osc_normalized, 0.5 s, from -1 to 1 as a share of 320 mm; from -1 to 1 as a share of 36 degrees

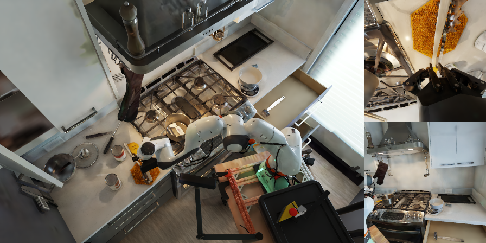R 283 759 80, 30 18 -94, -27 96 10, 24. Camera -319 645 1517, 48 -12 -87, -25 -97 0

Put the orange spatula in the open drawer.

[-0.001, -0.001, 0.000, -0.001, -0.001, -0.006, 0.46]
